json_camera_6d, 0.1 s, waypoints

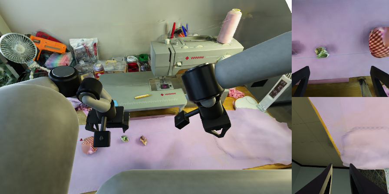R 226 107 446, 47 73 50, 11 -61 78, 25. L -125 119 515, -3 72 69, -100 2 -5, 89. Base. Camera 545, 0 -70 -72
{"right": {"position": [0.226, 0.107, 0.446], "rotation": [-0.875, 0.314, 0.368, 0.110, -0.613, 0.783], "gripper": 0.025}, "left": {"position": [-0.125, 0.119, 0.515], "rotation": [0.050, 0.693, -0.719, -0.998, 0.015, -0.055], "gripper": 0.089}, "base": [0.000, 0.000, 0.000]}

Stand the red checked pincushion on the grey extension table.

{"right": {"position": [0.226, 0.106, 0.447], "rotation": [-0.877, 0.311, 0.366, 0.105, -0.619, 0.778], "gripper": 0.026}, "left": {"position": [-0.125, 0.123, 0.515], "rotation": [0.138, 0.683, -0.718, -0.990, 0.071, -0.123], "gripper": 0.089}, "base": [0.000, 0.000, 0.001]}
